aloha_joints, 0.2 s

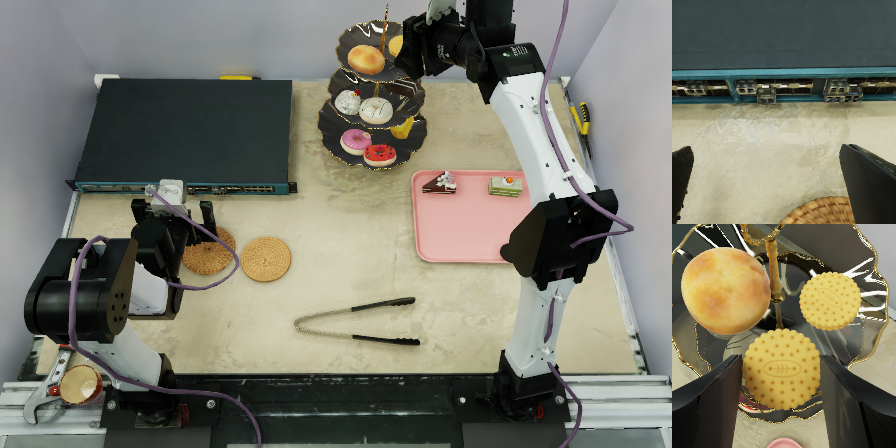R joints 12 116 122 -33 -22 -12, 544 -135 295, 72 54 -44, 60 -80 0, 46. L joints -1 97 14 70 0 2, 369 299 53, 97 -2 -23, -2 -100 -3, 88. Camera -147 16 954, 47 -2 -88, -2 -100 1
[-0.010, 1.685, 0.240, 1.220, 0.003, 0.040, 1.00, 0.210, 2.030, 2.135, -0.581, -0.390, -0.212, 0.53]

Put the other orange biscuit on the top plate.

[-0.010, 1.685, 0.240, 1.220, 0.003, 0.040, 1.00, 0.221, 2.050, 2.108, -0.537, -0.374, -0.200, 0.68]
